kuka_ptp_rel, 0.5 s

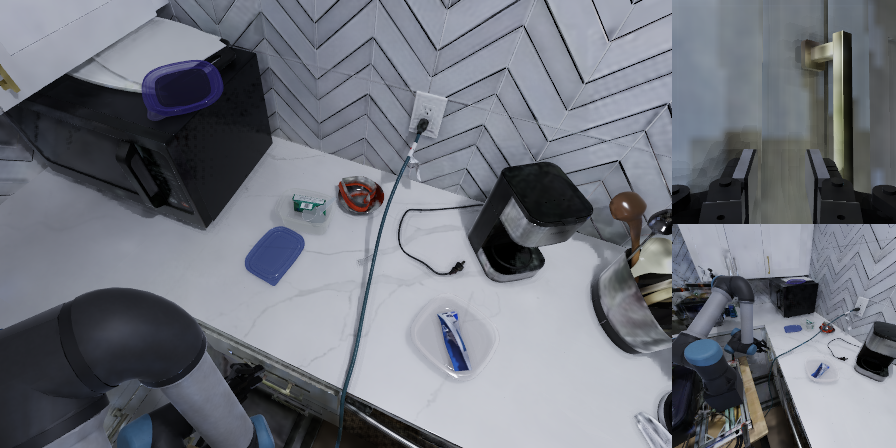R joints -127 -31 139 -216 -140 -217, 276 279 -100, 73 -30 -61, -64 0 -77, 26. Camera 157 12 827, 53 24 -81, 41 -91 0

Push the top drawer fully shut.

PTP_REL {A1 -1.74, A2 2.13, A3 -2.30, A4 -3.46, A5 -1.19, A6 -3.12}
